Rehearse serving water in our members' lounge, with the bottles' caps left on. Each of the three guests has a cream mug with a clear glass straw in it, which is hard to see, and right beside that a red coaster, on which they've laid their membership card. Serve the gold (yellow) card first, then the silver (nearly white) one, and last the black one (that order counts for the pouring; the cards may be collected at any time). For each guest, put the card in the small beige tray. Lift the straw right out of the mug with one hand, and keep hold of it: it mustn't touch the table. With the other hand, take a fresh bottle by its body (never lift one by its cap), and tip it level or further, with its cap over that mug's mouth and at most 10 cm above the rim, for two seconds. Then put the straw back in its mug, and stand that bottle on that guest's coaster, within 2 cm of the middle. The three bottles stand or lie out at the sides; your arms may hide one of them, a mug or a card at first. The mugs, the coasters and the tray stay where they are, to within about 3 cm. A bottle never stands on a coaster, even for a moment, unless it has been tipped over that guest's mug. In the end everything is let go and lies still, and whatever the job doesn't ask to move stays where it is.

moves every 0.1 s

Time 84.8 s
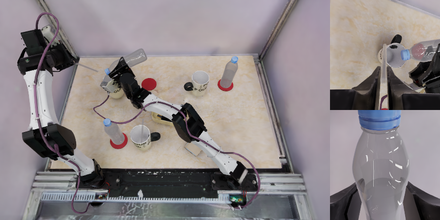C561 R442689422454506589478403495053 L399661401506559581594469516009

R501508501
R501505501
hold
R501498500
R501498500
R500498500
hold
R500498500
R500498500
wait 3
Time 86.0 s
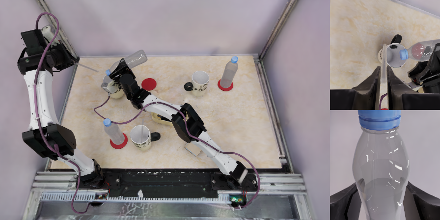C561 R442692422455508589476403496053 L399661401506559581594469516009

hold
hold
hold
hold
hold
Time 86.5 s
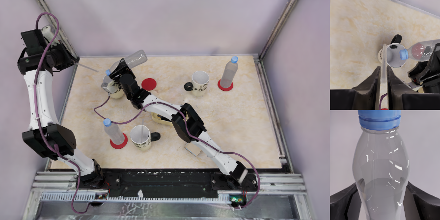C561 R442692422455508589476403496053 L399661401506559581594469516009

hold
hold
hold
hold
hold
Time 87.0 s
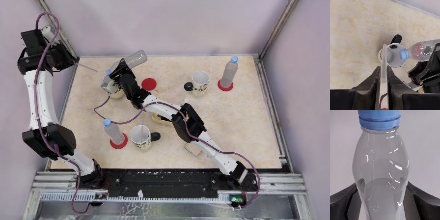C561 R442692422455508589476403496053 L399661401506559581594469516009

hold
hold
R507497504495500517490
R513496508489500533490
R520497511484500547490 L524498496501509500492
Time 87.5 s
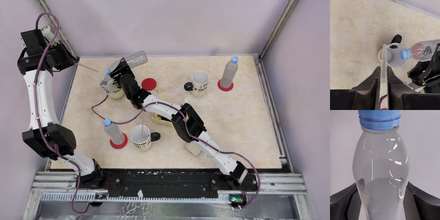C561 R442691422454504589490401499053 L399661401506559581594469516009

R524498512481499554490 L549497491501519499492
R529496513480499555490 L552506495503520500492
R532483513482500557490 L548516498504518501492
R531469511485501558490 L525536503505509502492
R528461507487500559490 L508548512507503502492
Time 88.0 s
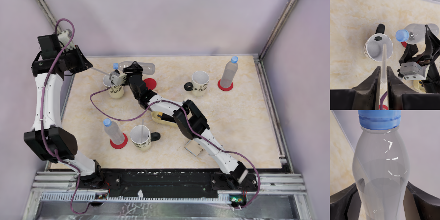C561 R452701427458501591544413521053 L414670400520560578595468501009

R525461504488499559490 L503554516508500502492
R526468503488499558490 L504551517508500503492
R526475504488499556490 L505540516509500503492
R527482505487499555490 L506532515509500502492
R526487505488498551490 L505526513507500501492
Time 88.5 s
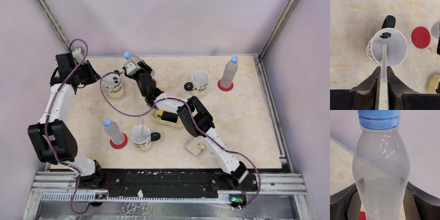C561 R459699429464491593585456529053 L415692403519560578595469500009

R525488504489498547490 L504524510505500501492
R522489502492499539490 L504521508503499500492
R519488501495499533490 L504523505
R515490499497499526490 L504522502499499500492
R512494498499499520490 L503520501
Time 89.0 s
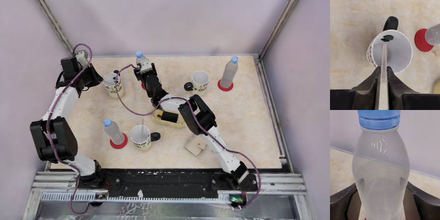C561 R465703430468488594595492531053 L415697405519558579595469500009

R510498499500500513490 L503517500
R509503499500500507490 L503516499
R508507500499500504490 L503514499
R507513500 L503512498498500499492
R507517500 L503511498
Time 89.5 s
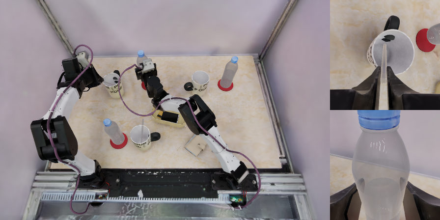C561 R465701430470483594595498530053 L415699405518558579595470500009

R507519500497500501490 L503511498
R507520500497500500490 L503510498
R507520500496500500490 L503510498
R506521500496499500490 L503508498
R506522500496499500490 L502504500
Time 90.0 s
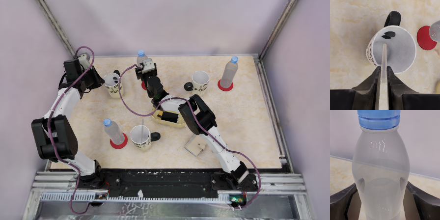C561 R465700430470482594595498530053 L416701404519559578595469501009

R506522500496499500490
R506520500496500499490 L500498501
R504513501
R501505501
hold
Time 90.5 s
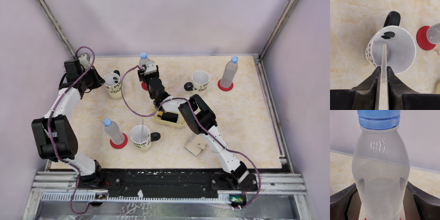C561 R468705430471486595596499529053 L416702404519559578595469500009

R498500499
hold
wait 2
R499507499 L499499500501500500530
R499514500501499500490 L499499500501500500530
R500517500 L500499500501500500527
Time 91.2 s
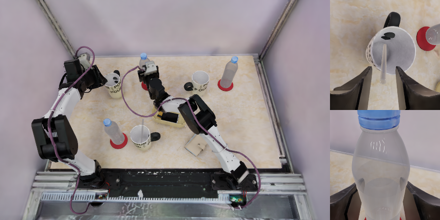C561 R468707430471486595596499530053 L416701405519559579595469500036

R500517500
R499511499
R499503499
R499502499
R499503499500499500490
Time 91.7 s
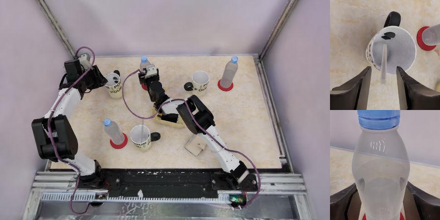C561 R467711430471485594596500530053 L416702405519559579595469500038

R499503499
R499503499
R499503499
R499503499
R499504499
R499503499
R499503500
R499503500
R499503500
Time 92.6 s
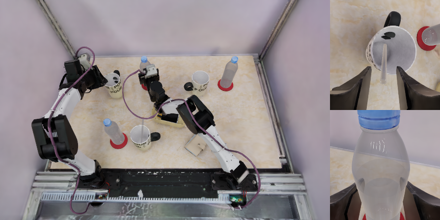C561 R467711430470485594595500530053 L416702404519559579595469500038

R500503500
R500503500
R500503500
R500503500
R500503500
R500503500
R500503500
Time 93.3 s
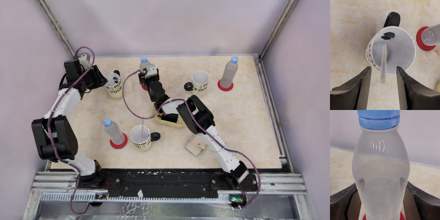C561 R467711430470485594595500531053 L416701404519558579595469500038

R500503500499501499538 L496490484498501500500
R500503500499501499538 L492479468497501499500
R501503500499501499530 L491475463497502499500
R501505501 L488479464498502500500
R508495484499501499500 L489495473497502500500
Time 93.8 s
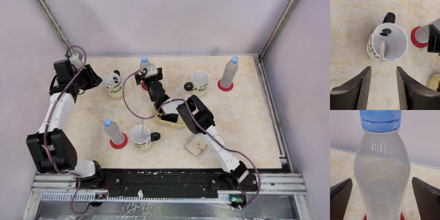C561 R467711430470484594595500531089 L414690397519554582595468500038

R514485467500502500500 L491510480494502500500
R519477454 L494516485493502500500
R516452451504502504500 L495513488494502501500
R506438460507502507500 L497510492496502501500
R501443469507502507500 L498508494497502501500
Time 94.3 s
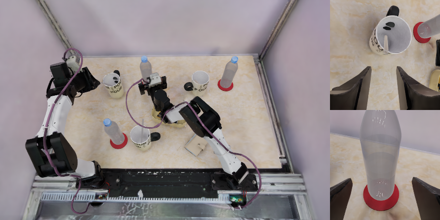C561 R472710415468489594595499532089 L412691394519557580595468501038

R500461480505502504500 L498507495497502501500
R502481485502503501500 L498507496497502501500
R502489489 L498506496497502501500
R502487492 L498506496497502501500
R501484494 L498506496497502501500
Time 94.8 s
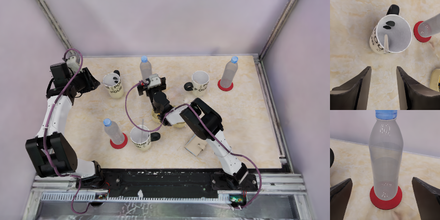C561 R472707411469487594595500531089 L412692393519557580595468500038

R502483495 L498506497497502501500
R502483495 L499505498
R502483495 L500503500
R501484496
R501487498 L500501502
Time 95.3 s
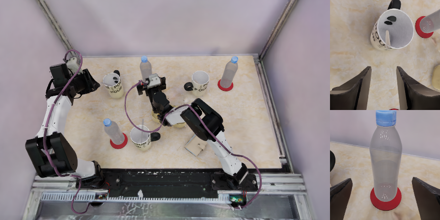C561 R472704410471486594595500530089 L412693392520559578595469499038

R501494499 L499500503
L499499503
R500504501 L499498503
R500504500 L499496502
R500504500 L500495502
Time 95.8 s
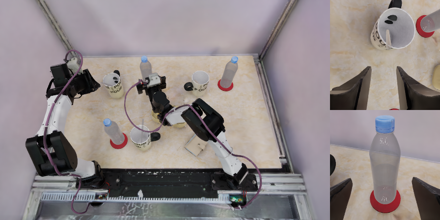C561 R472702410471485595596500529089 L411694392520560578595469500038

R500504500 L500496502
R500504500 L500497501
R499503501
R499503501
R499503501
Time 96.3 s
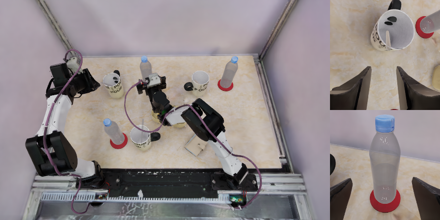C561 R472702410471485595596500529089 L411693392520559578595469499038

R499503501
R500503501
R500503500
R500503501
R500503501
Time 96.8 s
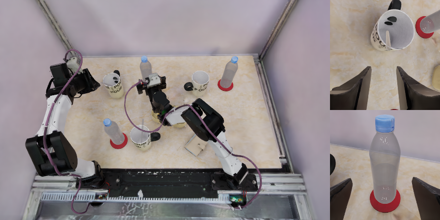C561 R472702410471485595596500529089 L411693392520559578595469499038

R500502501
R500503501
R500502501
R500502501
R500502501
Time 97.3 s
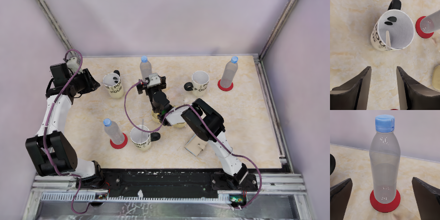C561 R472702410471485595596500529089 L411693392520559578595469499038

R500502501
done
